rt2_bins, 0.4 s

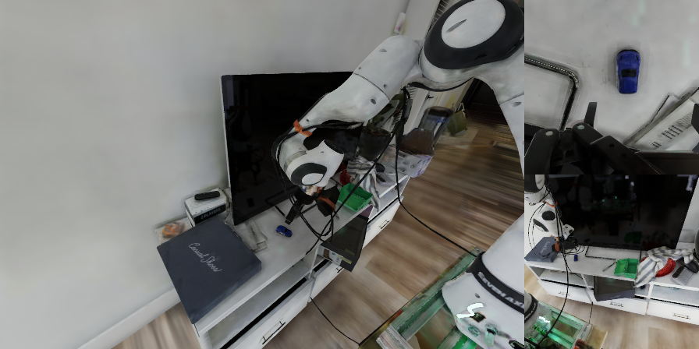R 488 189 117, 23 15 -96, -51 86 1, 87. Camera 45 581 670, 74 -41 -53, -47 -88 3

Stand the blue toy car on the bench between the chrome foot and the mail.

0 129 128 129 128 127 128 0
